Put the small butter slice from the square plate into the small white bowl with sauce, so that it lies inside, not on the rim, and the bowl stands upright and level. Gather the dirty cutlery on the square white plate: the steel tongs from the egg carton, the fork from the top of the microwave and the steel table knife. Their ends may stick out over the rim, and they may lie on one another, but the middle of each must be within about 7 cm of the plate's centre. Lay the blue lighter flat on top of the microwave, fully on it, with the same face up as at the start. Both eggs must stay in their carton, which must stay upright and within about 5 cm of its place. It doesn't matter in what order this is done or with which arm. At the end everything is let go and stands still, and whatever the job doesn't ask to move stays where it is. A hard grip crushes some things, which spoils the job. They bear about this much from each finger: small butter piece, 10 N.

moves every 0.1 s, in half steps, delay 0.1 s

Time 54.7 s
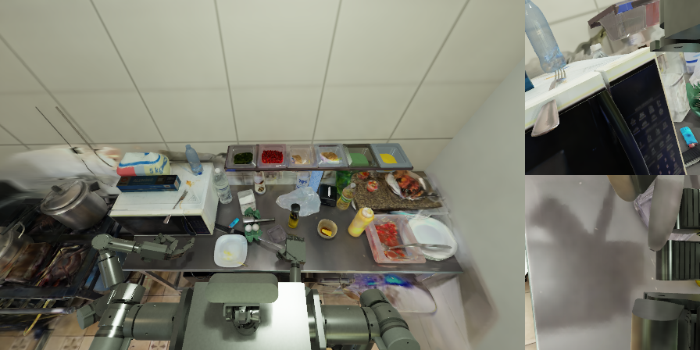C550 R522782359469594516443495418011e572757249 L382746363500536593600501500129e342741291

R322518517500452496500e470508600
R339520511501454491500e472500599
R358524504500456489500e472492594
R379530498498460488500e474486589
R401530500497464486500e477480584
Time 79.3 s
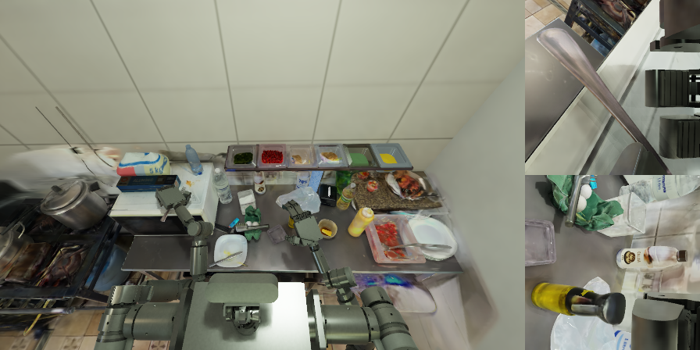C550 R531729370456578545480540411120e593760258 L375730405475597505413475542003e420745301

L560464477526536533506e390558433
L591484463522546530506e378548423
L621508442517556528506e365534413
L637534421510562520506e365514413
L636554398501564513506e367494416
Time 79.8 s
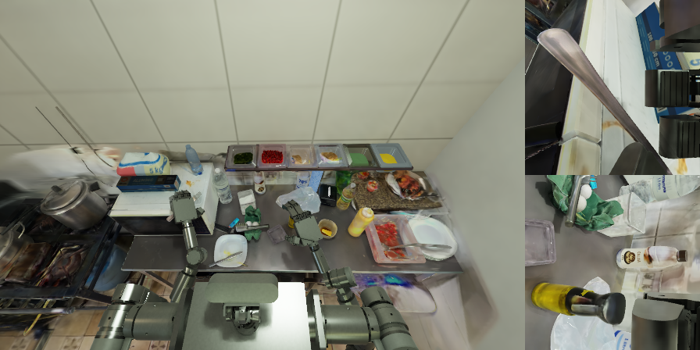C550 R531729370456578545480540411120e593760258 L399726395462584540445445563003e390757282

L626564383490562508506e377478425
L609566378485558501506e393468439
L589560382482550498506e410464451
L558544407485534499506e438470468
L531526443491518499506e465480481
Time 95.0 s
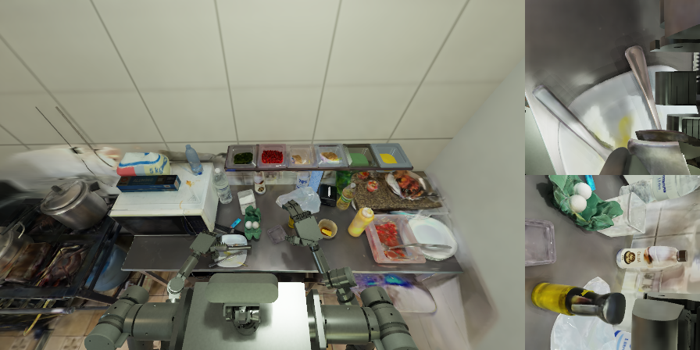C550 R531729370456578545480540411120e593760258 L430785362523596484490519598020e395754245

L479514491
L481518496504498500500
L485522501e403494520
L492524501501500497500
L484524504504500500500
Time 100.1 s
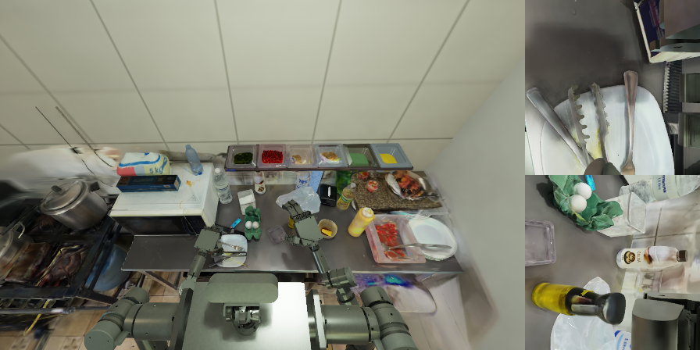C550 R531729370456578545480540411121e593760258 L434774365510599494474509596051e420746242

L519548548497494497500e497520548
L522548556497494499500e496520555
L526550563497494499500e497520563
L529552564496494501500e497518570
L528546566498494505500e497514574
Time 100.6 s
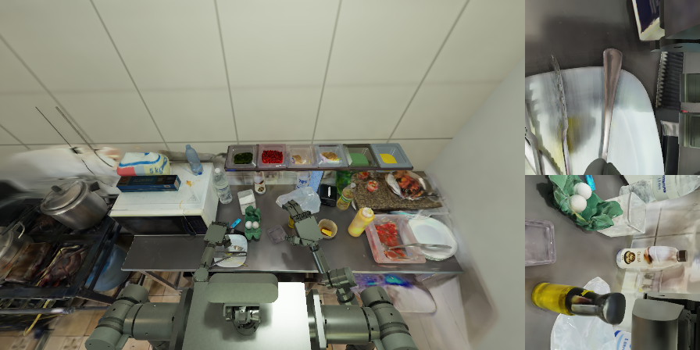C550 R531729370456578545480540411121e593760258 L440787380512599490469513594051e420751257

L523542566499494509500e497510576
L522538569501494508500e494506579
L521532565502496510500e492502580
L516520564502496512500e494496579
L510518560503496514500e497492576
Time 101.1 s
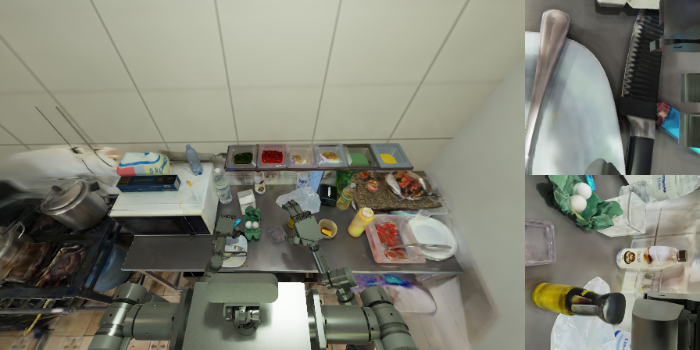C550 R531729370456578545480540411121e593760258 L447799397504599490463511592051e419752277

L504512554502496512500e496488568
L498506550504496516500e497486563
L496502545505496513500e498484556
L495502536504498511500e498484546
L492496529504498511500e497486537
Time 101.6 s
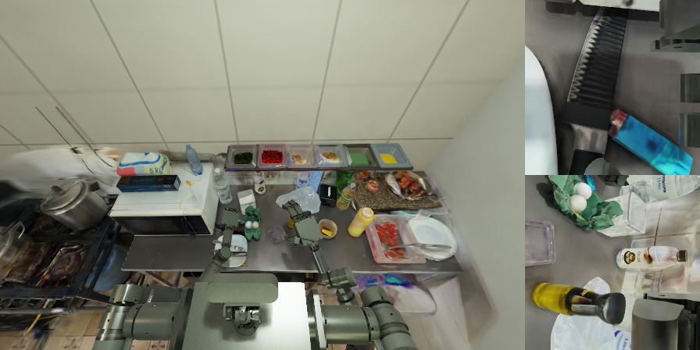C550 R531729370456578545480540411121e593760258 L447802410492599493459504591051e418749294

L493496520503498507500e497490527
L497496514e500492517
L498498505e500496506
hold
hold
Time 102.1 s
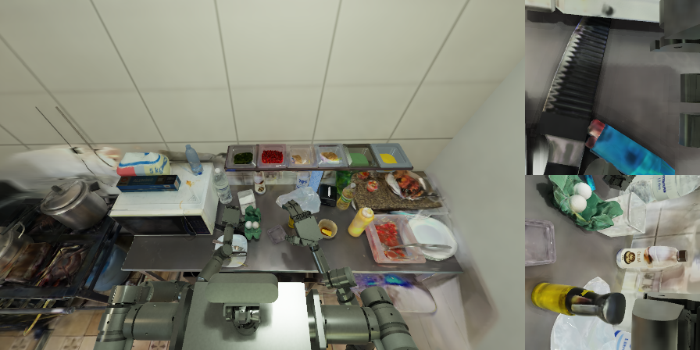C550 R531729370456578545480540411121e593760258 L447802413488599494458500591051e418747299

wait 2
L501502502
L501504502
L501504502
L501504502
L501504502
L501504502
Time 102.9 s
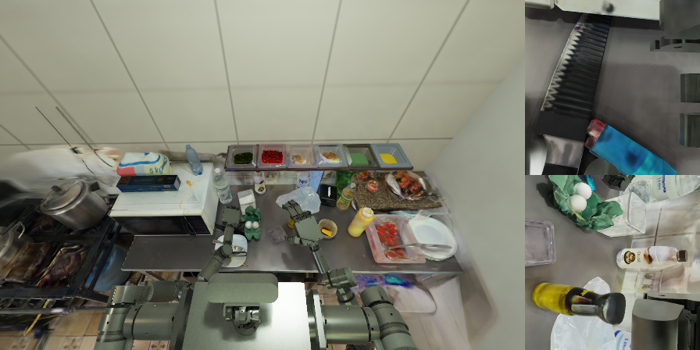C550 R531729370456578545480540411121e593760258 L447803414488599494458500591051e417747300

L501504502
hold
L501502502
L501504502
L501504502
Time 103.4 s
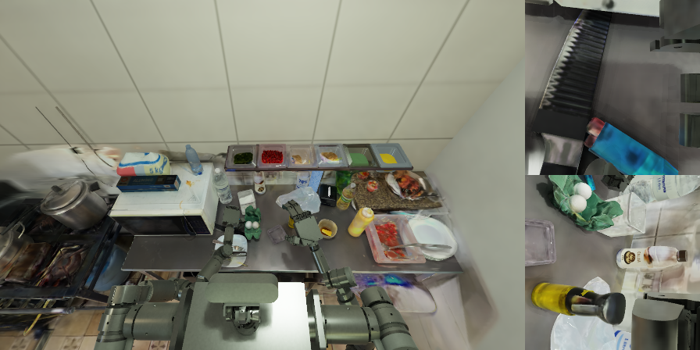C550 R531729370456578545480540411121e593760258 L447804414488599494458500591051e417746301

L501504502
L501504502
L501504502
L501504502
hold
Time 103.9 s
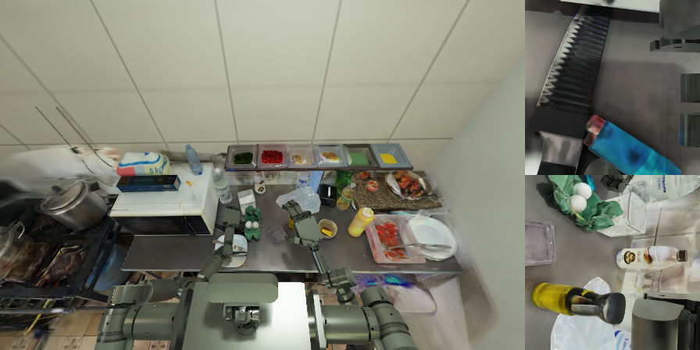C550 R531729370456578545480540411121e593760258 L447805414488599494458500591051e417746302

L501502502
L501504502
L501504502
L501504502
L501504502
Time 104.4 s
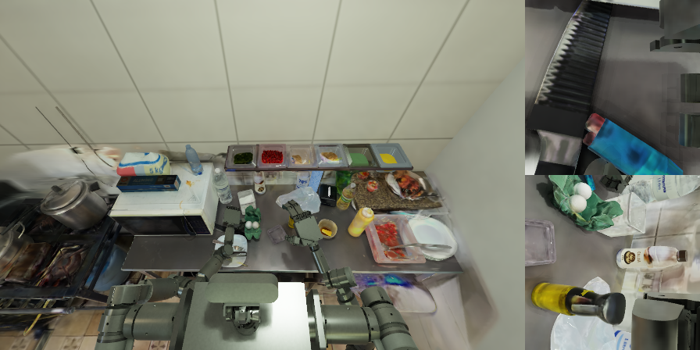C550 R531729370456578545480540411121e593760258 L447806415488599494458500591051e417745303

L501504502
L501504502
L501502502
L501504502
L501504502
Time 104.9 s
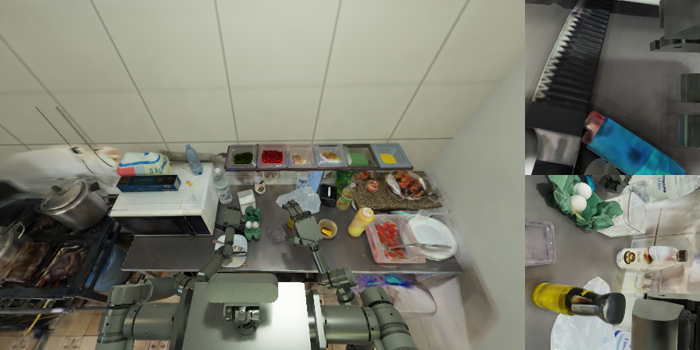C550 R531729370456578545480540411121e593760258 L447807415488599494458500591051e417745305

L501504502
L501504502
L501504502
L501504502
L499504503
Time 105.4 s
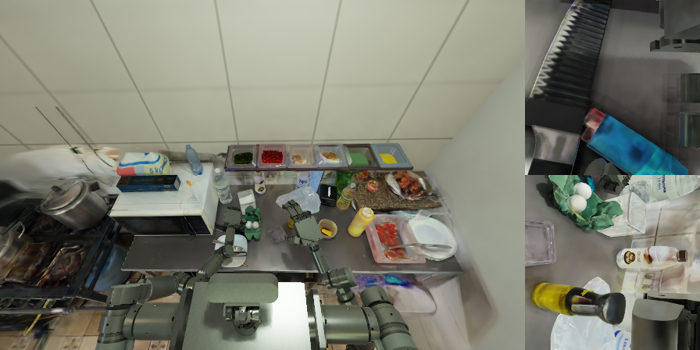C550 R531729370456578545480540411121e593760258 L448808415488599494458501591051e417744306

L499502503
L501502502
L501504502
L501504502
L501504502
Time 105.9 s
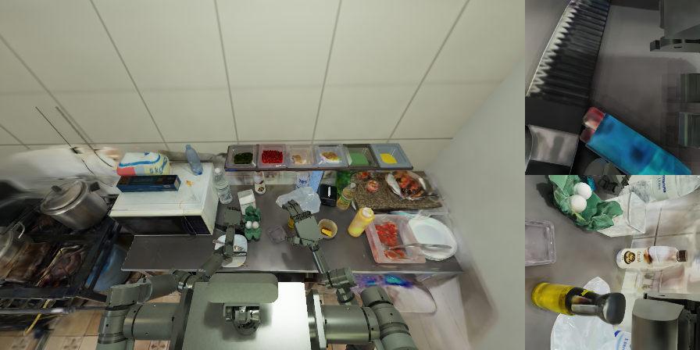C550 R531729370456578545480540411121e593760258 L447809416488599494458500591051e417743308

L501504502
L501504502
hold
L500502500
L500504500
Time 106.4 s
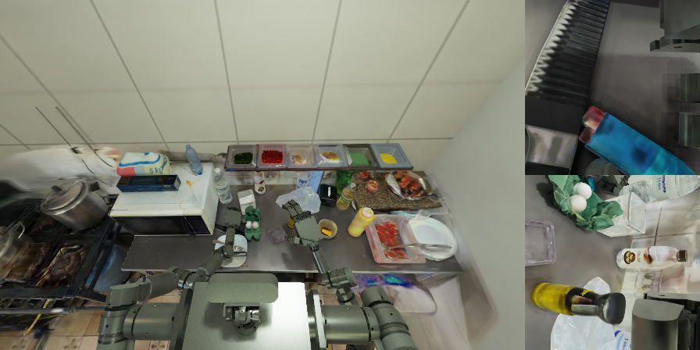C550 R531729370456578545480540411121e593760258 L447810416488599494458500591051e417742310

L500504500
L500500500
L500500500
hold
hold
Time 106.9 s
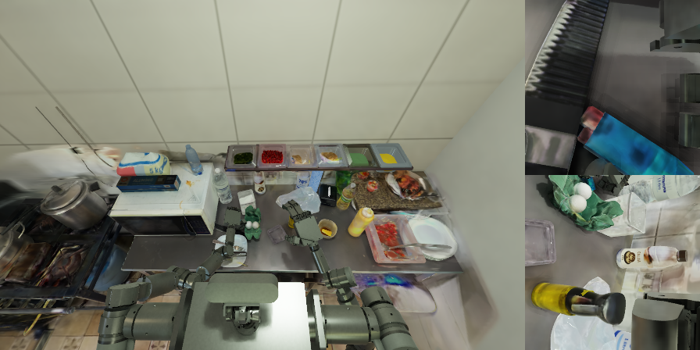C550 R531729370456578545480540411121e593760258 L447810416488599495458500591051e417741310

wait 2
L500504500500500500486
L500508500500500500486
L499506503500500500506
L499504503
L500504500500500500484
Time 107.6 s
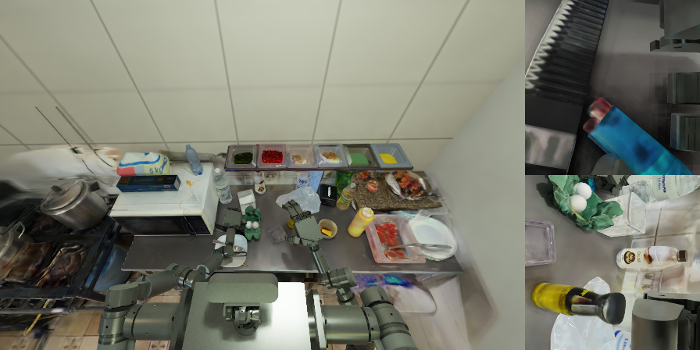C550 R531729370456578545480540411121e593760258 L447811416488599495458499591035e417740312

L500502500500500500485
hold
hold
hold
hold
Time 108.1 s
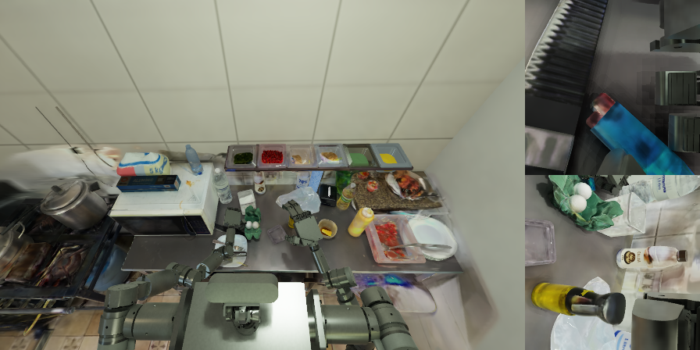C550 R531729370456578545480540411121e593760258 L447811417488599495458499591023e417739313

L500476500
L500450500
L505474496
L503498497
hold
hold
